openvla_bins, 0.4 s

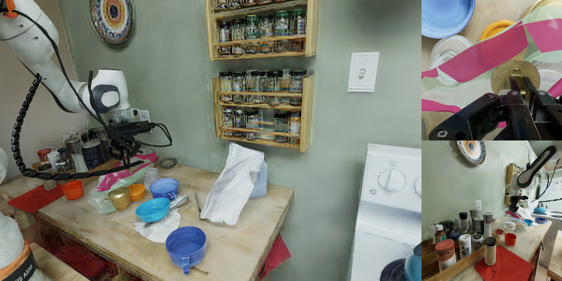R -316 90 945, 3 93 37, -87 20 -45, 10. Camera 527, -8 -93 -35

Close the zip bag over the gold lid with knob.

129 132 129 141 125 134 0
